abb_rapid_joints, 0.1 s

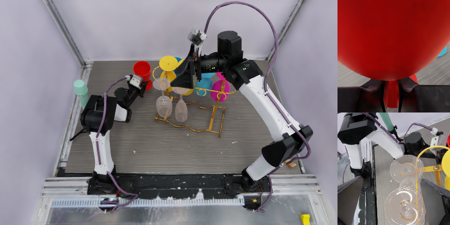R joints 27 92 103 -30 -55 5, 296 8 405, 10 98 -18, 92 -16 -36, 86. L joints -9 122 50 76 23 6, 510 166 109, 85 -52 5, -51 -85 -13, 10. Camera -170 25 965, 50 2 -87, -1 -100 -2
T_ROB_R: MoveAbsJ [27.3,92.2,103.5,-30.1,-54.7,5.5], vmax, fine, tool0;
T_ROB_R: g_MoveTo 86.3;
T_ROB_L: MoveAbsJ [-8.5,122.0,49.6,76.1,22.8,6.4], vmax, fine, tool0;
T_ROB_L: g_MoveTo 9.5;

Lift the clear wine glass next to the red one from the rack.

T_ROB_R: MoveAbsJ [26.4,89.2,101.2,-32.2,-53.0,-1.6], vmax, fine, tool0;
T_ROB_R: g_MoveTo 87.0;
T_ROB_L: MoveAbsJ [-10.2,126.5,57.3,71.2,19.0,4.0], vmax, fine, tool0;
T_ROB_L: g_MoveTo 0.0;
